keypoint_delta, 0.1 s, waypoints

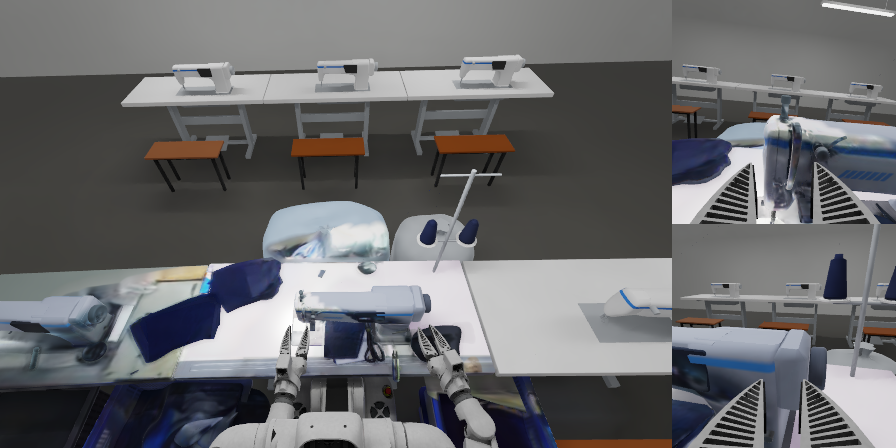R 302 1104 440, -21 27 94, 98 1 21, 36. L -167 1115 452, 7 19 98, 99 -10 -5, 57. Camera 1319, -2 75 66, 100 2 0

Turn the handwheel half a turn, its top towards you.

R521491520519498504477498496 L527505509491495501521485503
